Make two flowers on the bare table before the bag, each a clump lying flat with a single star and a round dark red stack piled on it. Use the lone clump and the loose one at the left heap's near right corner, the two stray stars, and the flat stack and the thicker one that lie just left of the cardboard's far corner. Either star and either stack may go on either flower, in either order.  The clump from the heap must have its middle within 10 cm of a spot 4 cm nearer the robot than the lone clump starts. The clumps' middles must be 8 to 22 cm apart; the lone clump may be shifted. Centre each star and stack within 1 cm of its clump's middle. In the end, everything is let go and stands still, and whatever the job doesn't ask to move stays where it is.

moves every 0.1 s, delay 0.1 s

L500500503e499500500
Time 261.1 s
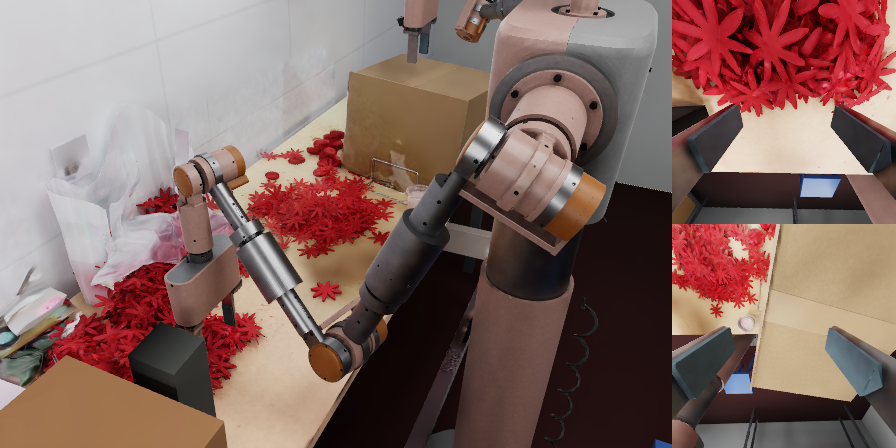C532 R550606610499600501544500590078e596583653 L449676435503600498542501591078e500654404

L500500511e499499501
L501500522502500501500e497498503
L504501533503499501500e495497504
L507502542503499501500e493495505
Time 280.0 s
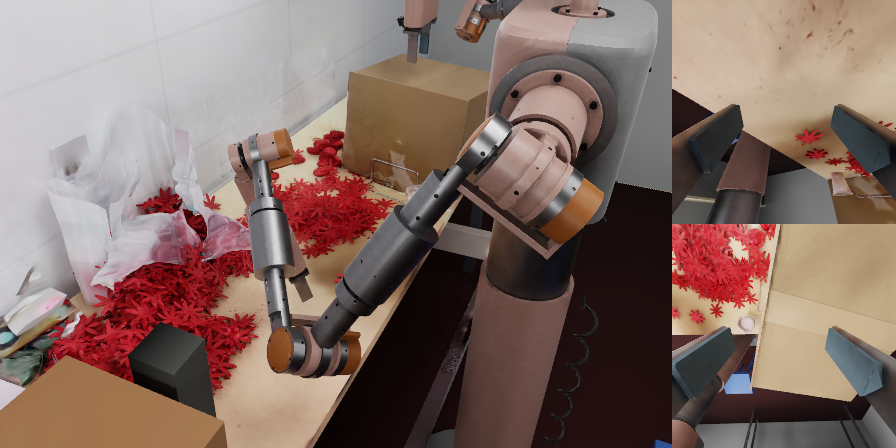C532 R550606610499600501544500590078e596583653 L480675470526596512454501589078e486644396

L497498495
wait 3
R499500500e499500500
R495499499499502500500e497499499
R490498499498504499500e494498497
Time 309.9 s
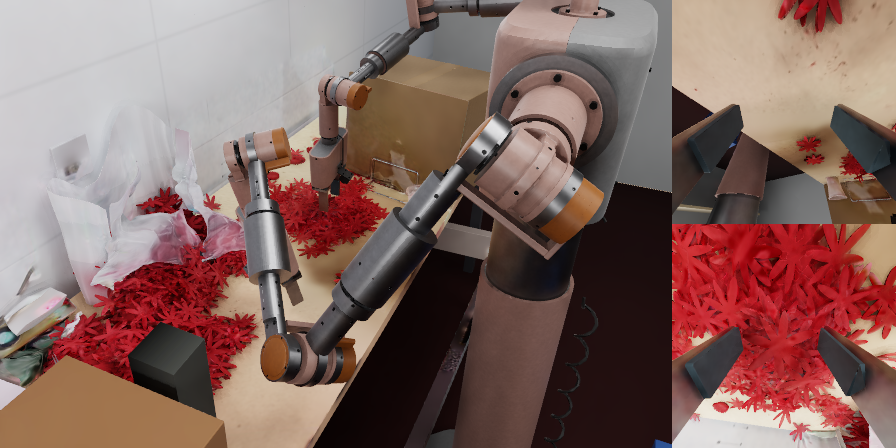C532 R495680564501599511456510411064e552581608 L477674466523597512452501588078e484643391

R484496566504542505500e509496518
R487495566504541505500e509496517
R491495563503540505500e509497515
R494495560503537505500e509497514
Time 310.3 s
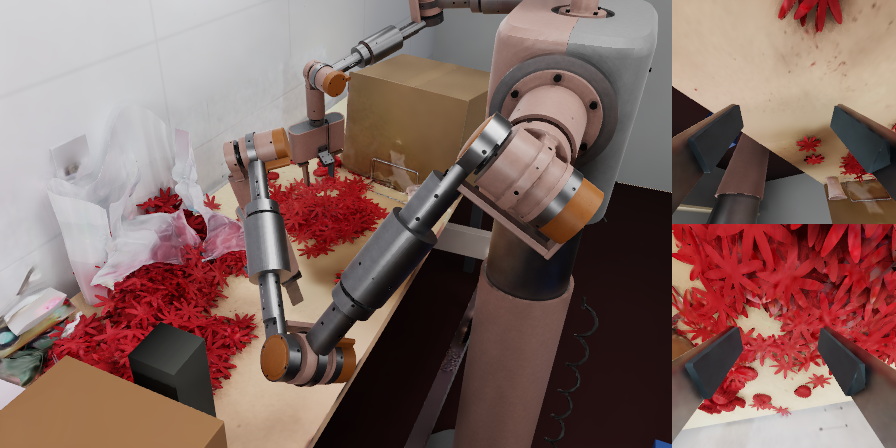C532 R488679590503599515411509455064e556580614 L477674466523597512452501588078e484643391

R497495556503534504500e508497512
R499494551503532504500e507498510
R501494546503528504500e506498510
R502495540503524503500e506498508
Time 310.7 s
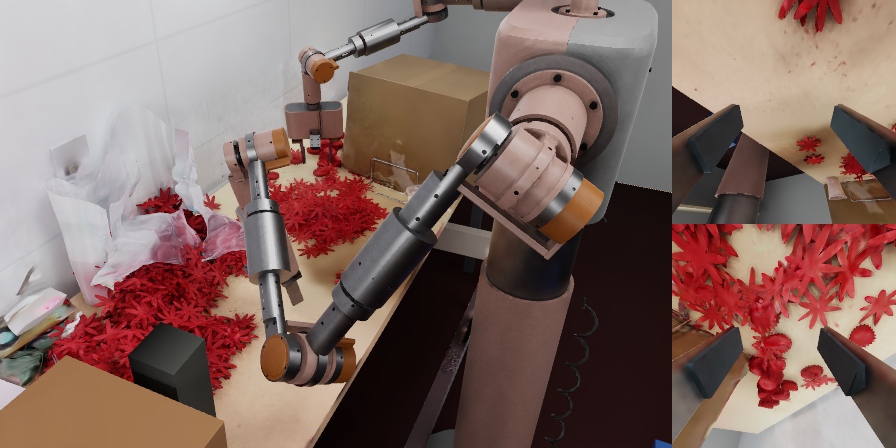C532 R487677613505598518400504505064e559579620 L477674466523597512452501588078e484643391

R502496531502519502500e504499506
R502497522501513502500e504499505
R501498512501507502500e503499504
R500499505500503501500e501499501
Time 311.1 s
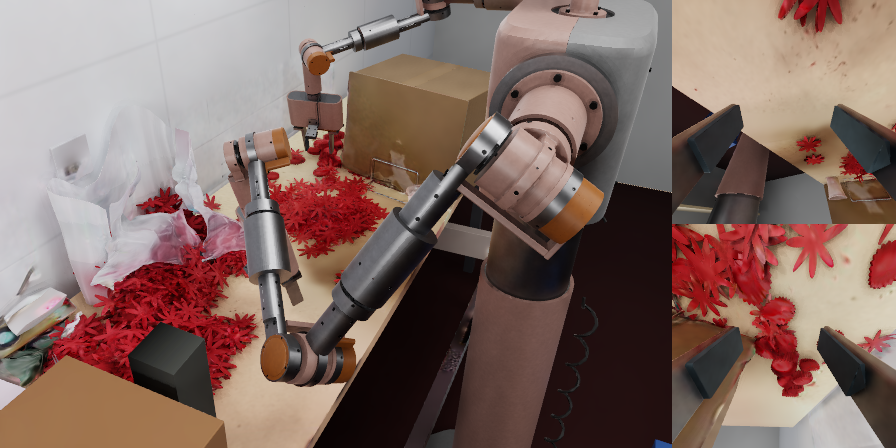C532 R488675625507598519404501530064e561578622 L477674466523597512452501588078e484643391

R500500501
hold
hold
hold
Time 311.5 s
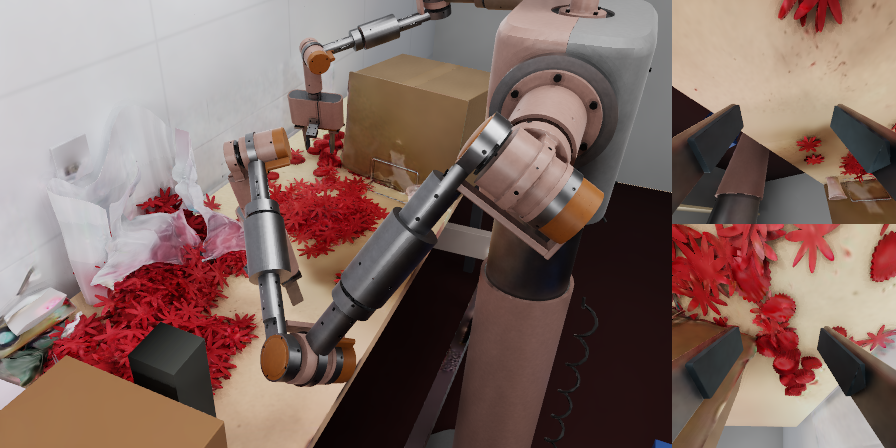C532 R489675625507598519405500531064e561578622 L477674466523597512452501588078e484643391

R501510499e497502495
R502532498500500499500e491506488
R501545499e487509481
R501537501e489508484
R500515502e496504493
